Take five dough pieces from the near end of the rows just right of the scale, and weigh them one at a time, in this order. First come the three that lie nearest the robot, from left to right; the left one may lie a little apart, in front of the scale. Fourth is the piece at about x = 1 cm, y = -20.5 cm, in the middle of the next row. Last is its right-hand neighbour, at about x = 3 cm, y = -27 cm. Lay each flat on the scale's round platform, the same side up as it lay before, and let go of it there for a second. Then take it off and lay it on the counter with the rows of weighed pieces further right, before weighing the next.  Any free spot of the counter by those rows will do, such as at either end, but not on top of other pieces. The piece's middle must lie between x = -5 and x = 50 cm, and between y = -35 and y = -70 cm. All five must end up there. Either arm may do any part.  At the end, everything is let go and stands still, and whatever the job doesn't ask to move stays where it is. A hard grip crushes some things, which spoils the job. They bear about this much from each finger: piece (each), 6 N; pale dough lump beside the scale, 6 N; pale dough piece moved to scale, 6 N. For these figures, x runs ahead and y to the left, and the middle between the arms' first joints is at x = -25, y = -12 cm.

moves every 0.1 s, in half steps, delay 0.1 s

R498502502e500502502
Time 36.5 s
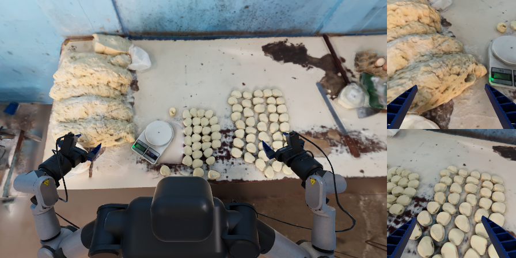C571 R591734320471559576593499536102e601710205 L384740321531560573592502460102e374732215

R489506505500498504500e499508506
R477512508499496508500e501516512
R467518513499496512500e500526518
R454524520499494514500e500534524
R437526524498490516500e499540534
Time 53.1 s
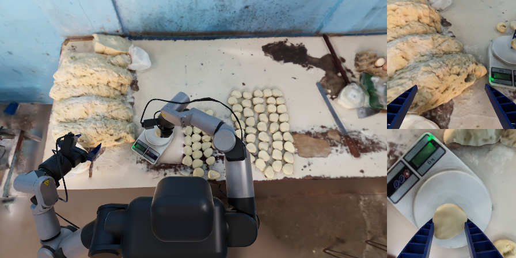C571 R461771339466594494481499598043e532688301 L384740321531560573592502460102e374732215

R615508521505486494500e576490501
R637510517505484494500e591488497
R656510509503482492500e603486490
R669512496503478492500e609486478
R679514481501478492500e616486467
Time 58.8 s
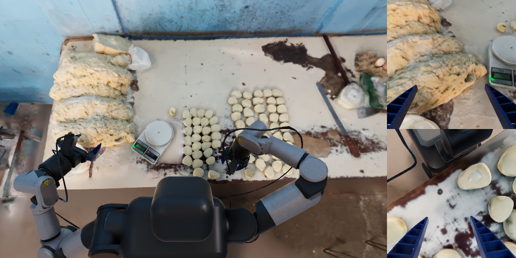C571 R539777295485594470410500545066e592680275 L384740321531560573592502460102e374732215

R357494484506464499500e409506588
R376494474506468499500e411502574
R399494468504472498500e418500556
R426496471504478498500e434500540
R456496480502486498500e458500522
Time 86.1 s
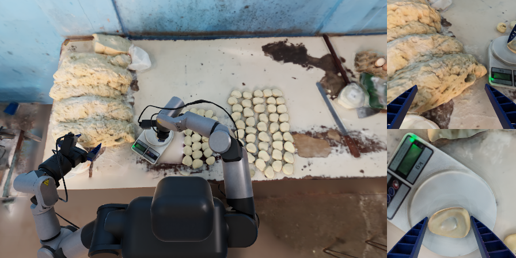C571 R458775338470596500501500600065e527688301 L384740321531560573592502460102e374732215

R500500500500500500495
R500500500500500500495
R500500500500500500495
R500500500500500500495
R500500500500500500495
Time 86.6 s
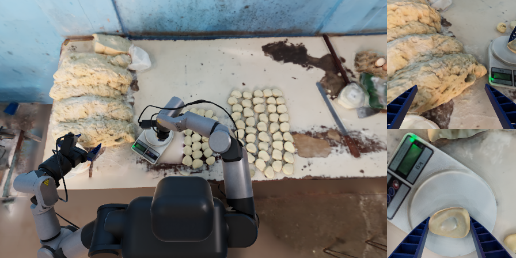C571 R458775338470596500501500600058e527688301 L384740321531560573592502460102e374732215

R500500500500500500495
R500500500500500500495
R500500500500500500495
R500500500500500500495
R500500500500500500495
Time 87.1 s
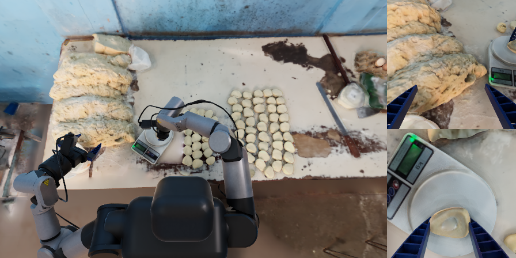C571 R458775338470596500501500600053e527687301 L384740321531560573592502460102e374732215

R500500500500500500495
R500484500500500500508
R500468500
R500458500
R498456500
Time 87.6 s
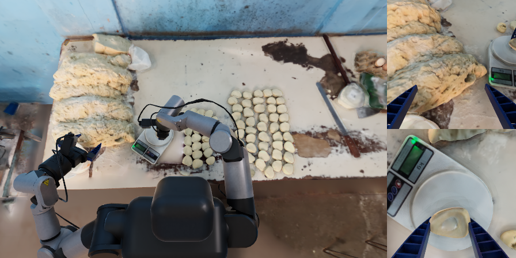C571 R458771338471596500501500600053e528685301 L384740321531560573592502460102e374732215

R498474500
R496490498
R498498496
hold
hold
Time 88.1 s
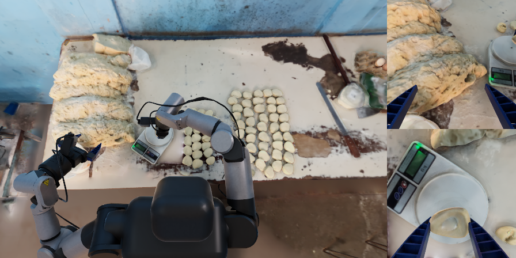C571 R458768338471596500501500600053e529683300 L384740321531560573592502460102e374732215

hold
R502500500e502500500
R516500506500502500500e514500501
R537504512500504500500e532498505
R557508517500508500500e550498505
R573512519500512500500e564500504
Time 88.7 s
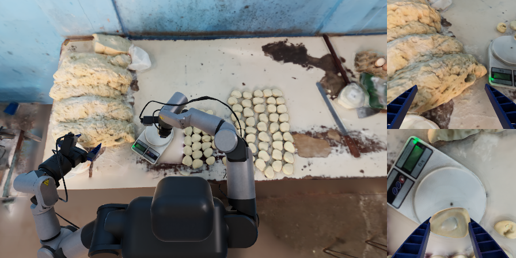C571 R464768340470595501504500600053e535683301 L384740321531560573592502460102e374732215

R591514517500514500500e578500501
R603516514498516500500e591500497
R616518507498518500500e599502489
R625520498498520500500e609502478
R630520486498520502500e614500467
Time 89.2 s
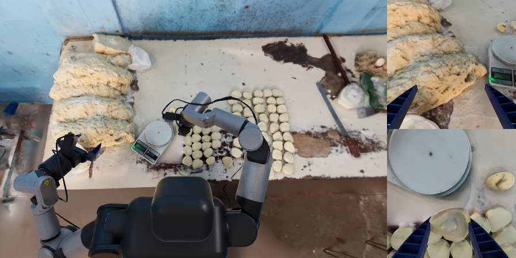C571 R488771343471596505518500598053e555682299 L384740321531560573592502460102e374732215

R633522475500520502500e617498455
R636522463500522500500e616498443
R634522446498522500500e609496430
R627518436498520500500e602492419
R620514425498520500500e593490410
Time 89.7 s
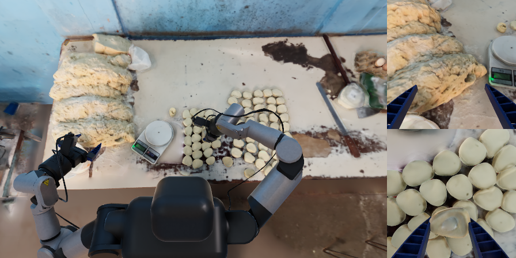C571 R525775334472595511538500593053e585681283 L384740321531560573592502460102e374732215

R609512414498520500500e584486402
R595508409498520500500e570482396
R581502405498520500500e558480395
R569500404500518500500e544476394
R555496407500516500500e532474397
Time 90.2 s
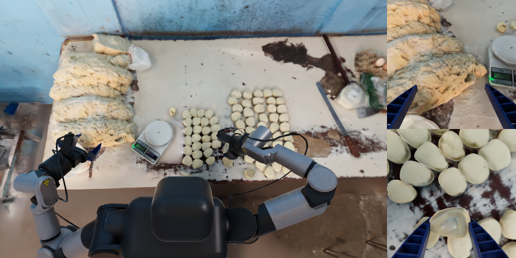C571 R547777314475596515552500585053e601677261 L384740321531560573592502460102e374732215

R543494410498516500500e521474404
R532492419500514500500e510474413
R521490430500510500500e503476422
R514490439500510500500e498478436
R509492453500508500500e497482449
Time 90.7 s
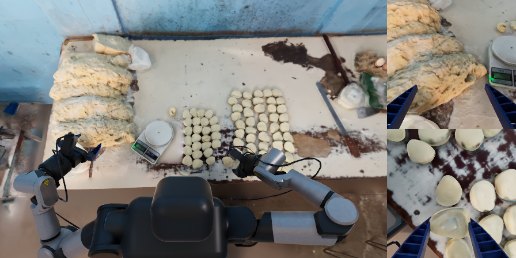C571 R556774293477596519563500578053e606670238 L384740321531560573592502460102e374732215

R505496464e495486463
R502498480500502500500e498492480
R501498492e499496490
hold
hold
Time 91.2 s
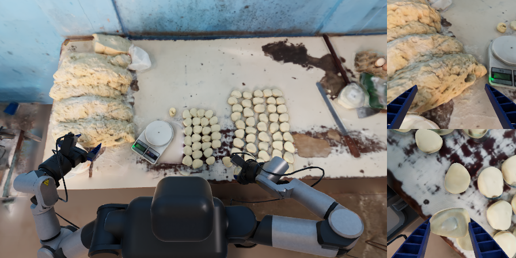C571 R557773288478596519565500576053e605668232 L384740321531560573592502460102e374732215

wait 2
R500510500
R500520500
R498528496
R500528498
R500528498
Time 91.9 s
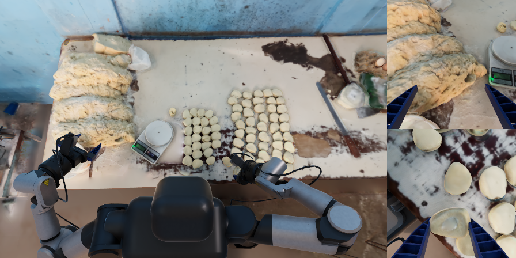C571 R557778288478596519564500577053e605669234 L384740321531560573592502460102e374732215

R500528498
R500528496
R500526496
R500522496
R500518498
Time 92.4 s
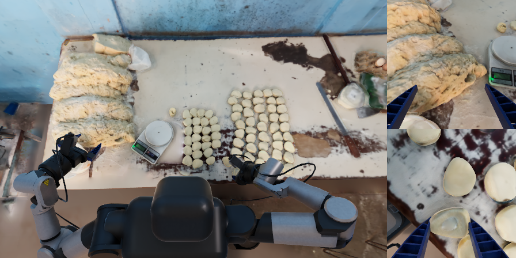C571 R557783288478596519564500576053e606672238 L384740321531560573592502460102e374732215

R500510498500502500517
R500504498500502500517
R500502496498500500511
hold
hold
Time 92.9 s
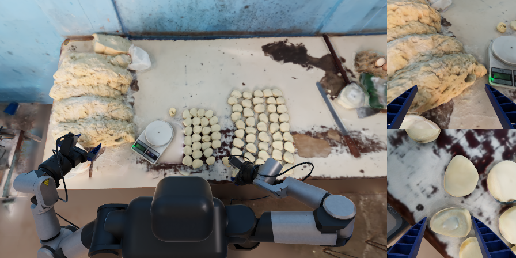C571 R556785288478596519565500576069e606672239 L384740321531560573592502460102e374732215

hold
hold
R500484500
R500466500
R500454504
R500454504
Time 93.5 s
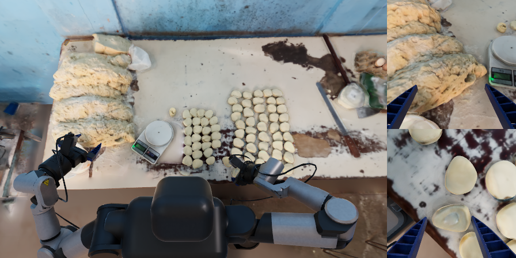C571 R557780287478596518565501576070e606671236 L384740321531560573592502460102e374732215

R499472506
R499490506
hold
hold
R496500500e500500502
R486502503498498500500e502506516
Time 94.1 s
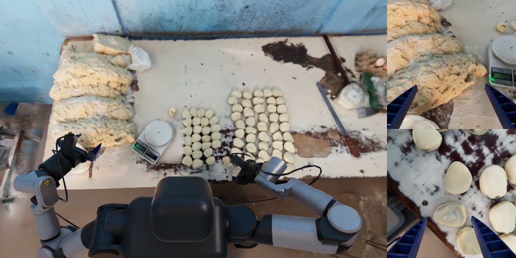C571 R557776288478596519565500576070e605670236 L384740321531560573592502460102e374732215

R471506505494498499500e502514538
R457506510494498497500e502520558
R446506517496496496500e499526572
R432506518496496498500e494534586
R424502521e485538593
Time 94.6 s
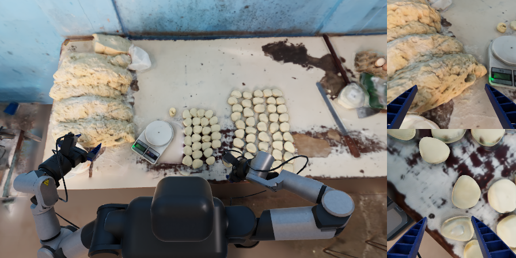C571 R548778290481597515565501576070e605674247 L384740321531560573592502460102e374732215

R416500522500498498500e477542594
R409494525504500498500e468546599
R399488525508502503500e461546593
R400484521507504507500e456544584
R404482517507504509500e453542574
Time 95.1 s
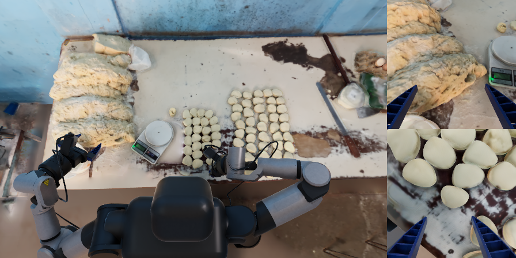C571 R524776296481597518568499574070e597685271 L384740321531560573592502460102e374732215

R412480514509506509500e454538562
R425480509507506509500e457530550
R442482502505504509500e466522537
R464488503504502504500e480514520
R484496500e491506509
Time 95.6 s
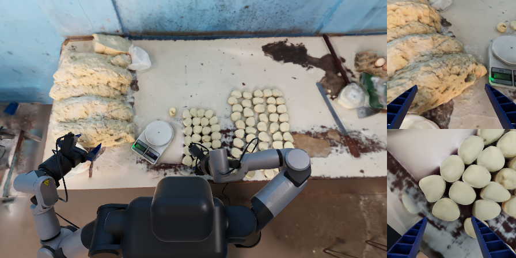C571 R508772299477594525572499570070e588692283 L384740321531560573592502460102e374732215

R494500499
hold
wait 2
R500512498
R500524496
R501530494
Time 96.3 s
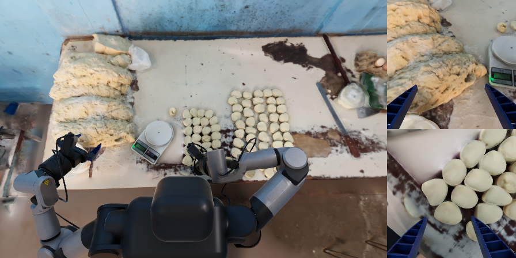C571 R507774299476594526571499570070e587694284 L384740321531560573592502460102e374732215

R501532494
R500532496
R500532496
R500530496
R500530496
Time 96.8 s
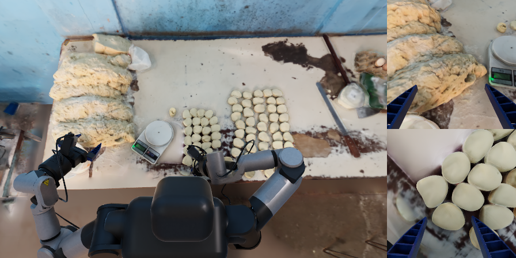C571 R507781299476594525571499570070e587699284 L384740321531560573592502460102e374732215

R498524496498500502495e503532492
R500518496498500502495e505530490
R500510498498500500495
R500504500500500500495
R498500500500500500495
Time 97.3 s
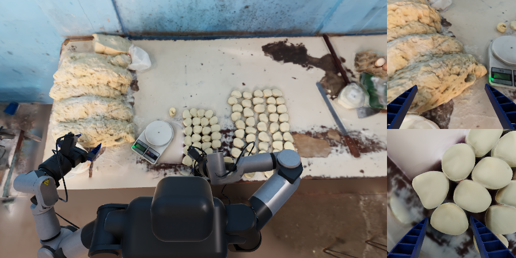C571 R507785299476594524571500570063e587704282 L384740321531560573592502460102e374732215

R500500500500500500495
R500498500500500500495
R500498500500500500495
R500500500500500500495
R500500500500500500495
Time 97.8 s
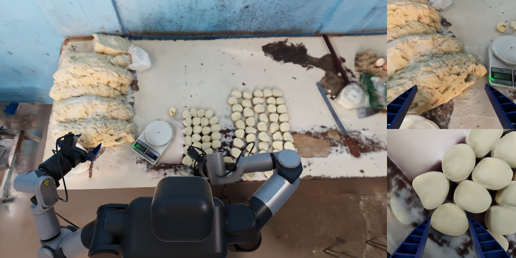C571 R507785299476594524571500570056e587704283 L384740321531560573592502460102e374732215

R500500500500500500495
R500500500500500500495
R500500500500500500495
R500500500500500500495
R500500500500500500495
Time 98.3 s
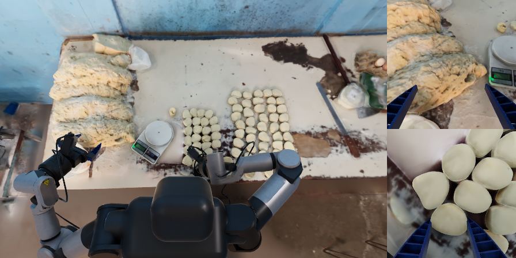C571 R507785299476594524571500570049e587704283 L384740321531560573592502460102e374732215

R500500500500500500495
R500500500500500500495
R500500500500500500508
R500484500
R500468500
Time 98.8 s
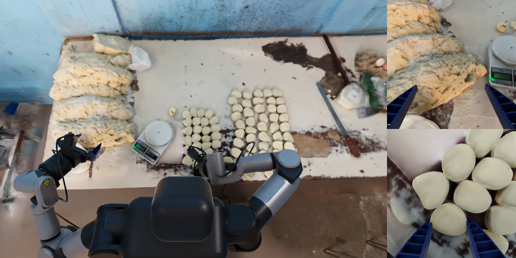C571 R507784298476594524571500570048e587703283 L384740321531560573592502460102e374732215

R500460504
R500460504
R500460504
R500460504
R500460504
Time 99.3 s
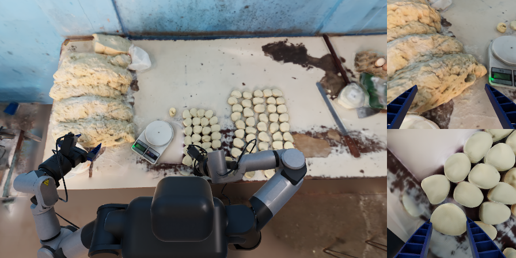C571 R507774298476594524571501570048e588697283 L384740321531560573592502460102e374732215

R500460504
R500476504
R498492504
R500500502
hold
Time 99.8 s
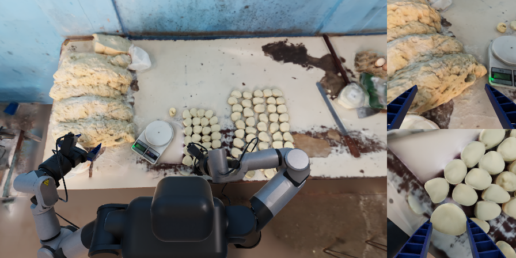C571 R507769298476594524571500570048e587694283 L384740321531560573592502460102e374732215

hold
R496500502e498500504
R487502509498498500500e489500511
R474506520494496499500e478500520
R461510530494492501500e465500529
R448510539494490501500e454498536
R441512545492490499500e442496541
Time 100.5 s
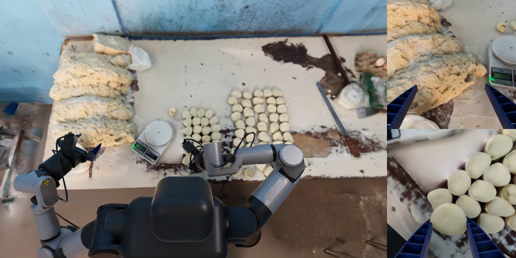C571 R500771304475595519567503574048e580693289 L384740321531560573592502460102e374732215

R431510552492490501500e432492544
R426508555494490501500e424488541
R422506561496490500500e416484538
R420502563498488500500e410480534
R419498567502490500500e411478528
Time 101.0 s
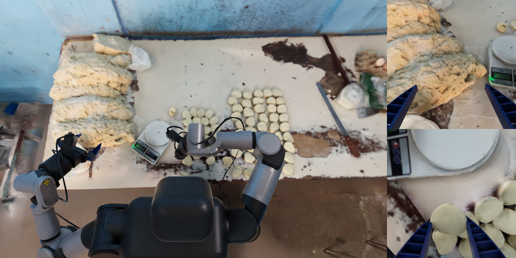C571 R481773317472596510558508581048e562690298 L384740321531560573592502460102e374732215

R425496567506492499500e412476520
R427492565508492501500e416476512
R434488562510492501500e423476507
R444486557510494499500e432480501
R453486548510496499500e444484499
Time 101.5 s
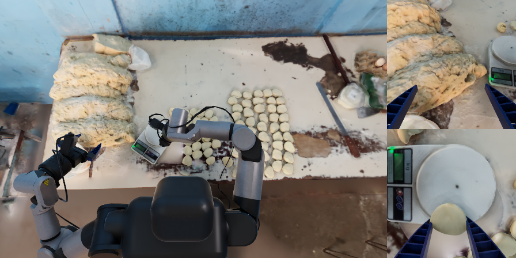C571 R464771331471595513553504585048e544686302 L384740321531560573592502460102e374732215

R464486537508498501500e460488498
R480492522e478492498
R493498511e492496499
R500500504
hold
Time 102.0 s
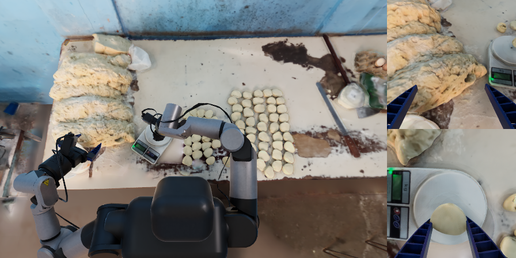C571 R458769337471594517551500586048e536683301 L384740321531560573592502460102e374732215

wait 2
R500512500
R500520500
R500520500
R500516500
R500514500
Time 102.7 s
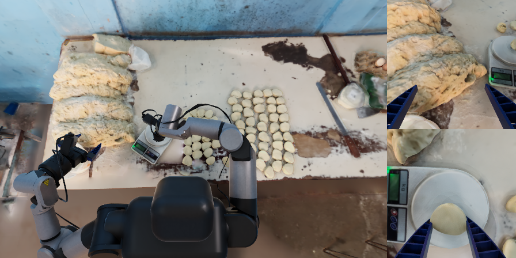C571 R458771338471594517551500586048e535685301 L384740321531560573592502460102e374732215

R502514500
R502514500
R502512500
R500512500
R500512500
